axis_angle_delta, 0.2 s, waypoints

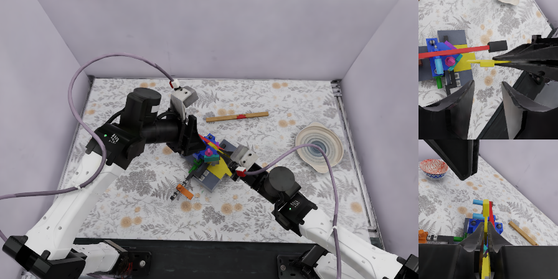R 285 -13 266, 62 78 1, 75 -60 27, 3. L 295 49 313, 36 -76 -54, -67 -61 42, 36. Camera -5 10 909, 46 2 -89, 2 -100 0

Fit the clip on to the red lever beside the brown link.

right position: 1.0 -0.2 1.2; rotation: 0.91 0.14 -0.39 6.5; gripper: 0.0
left position: 0.3 0.2 1.1; rotation: -0.58 -0.67 0.46 2.1; gripper: 3.7
